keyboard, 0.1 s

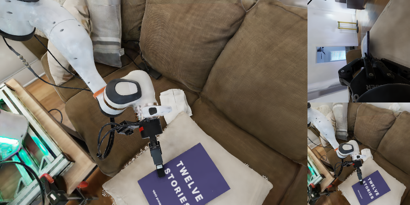R -37 521 41, 21 28 -94, -9 96 27, 10. Camera 741, -10 86 49, 99 11 0

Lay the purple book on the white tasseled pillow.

> x10
